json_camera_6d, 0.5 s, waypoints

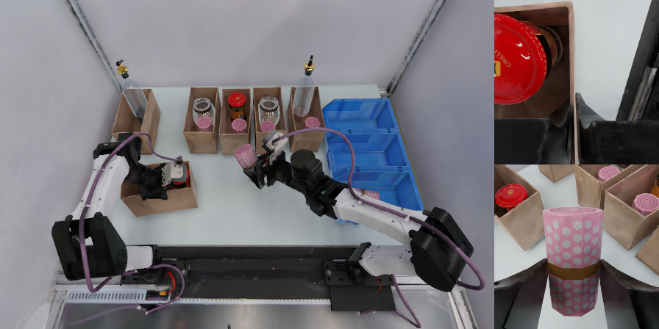R 18 1 858, -77 -39 50, 63 -63 46, 56. L -249 95 904, 53 40 75, 16 82 -55, 3. Camera 951, -2 -51 -86
{"right": {"position": [0.018, 0.001, 0.858], "rotation": [-0.137, -0.668, -0.731, 0.625, -0.631, 0.459], "gripper": 0.056}, "left": {"position": [-0.249, 0.095, 0.904], "rotation": [0.835, -0.409, -0.369, 0.157, 0.819, -0.551], "gripper": 0.003}}

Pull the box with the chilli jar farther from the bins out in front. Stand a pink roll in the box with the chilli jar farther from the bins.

{"right": {"position": [-0.043, 0.026, 0.825], "rotation": [-0.044, -0.525, -0.850, 0.511, -0.743, 0.432], "gripper": 0.044}, "left": {"position": [-0.243, 0.101, 0.904], "rotation": [0.795, -0.239, -0.558, -0.094, 0.860, -0.502], "gripper": 0.000}}
